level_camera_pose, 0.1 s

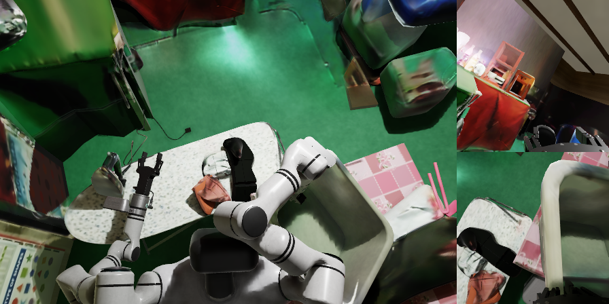R 173 1077 263, 2 100 1, 71 -1 -71, 17. L -277 1169 422, 20 -11 97, 85 -47 -23, 64. Camera 1397, -1 94 35, 100 1 0
R543769316502600501571499429017 L431792356520489597585453477064

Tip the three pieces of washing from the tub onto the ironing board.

R543768316502600502571500429057
